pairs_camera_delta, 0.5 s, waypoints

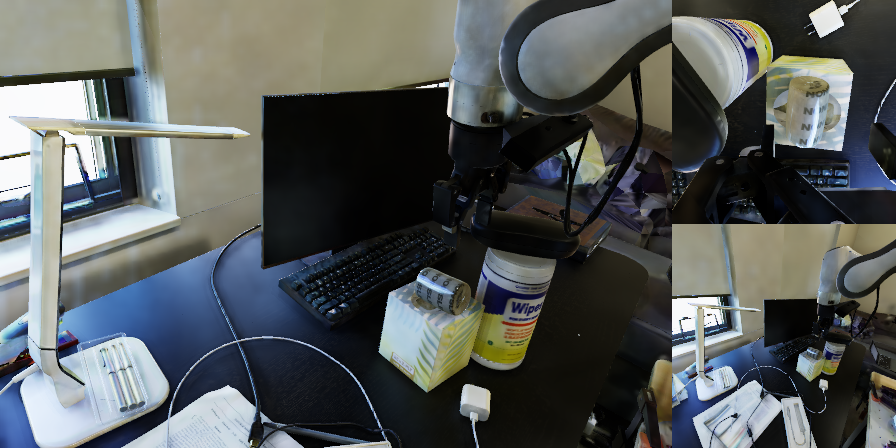R 186 9 657, 5 83 55, -74 40 -54, 70. Camera 572, 8 -88 -46

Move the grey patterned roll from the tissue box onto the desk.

position x=-18 y=+74 z=+68 rotation rx=+2.7 ry=+5.7 rz=+0.1 grip=+1
